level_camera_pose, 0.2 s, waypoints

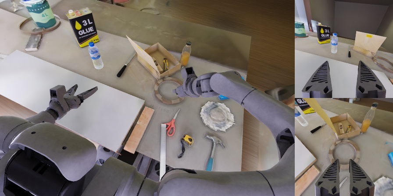R 175 721 532, -15 84 53, 97 3 24, 43. L -335 693 532, 29 37 88, 96 -17 -24, 119. Camera 836, 0 83 56, 100 -1 0
R544680383485584553597503524043 L416673383529537588596483476119

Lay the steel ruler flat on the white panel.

R542680377486585551598503521043 L414673385528537589596485476119
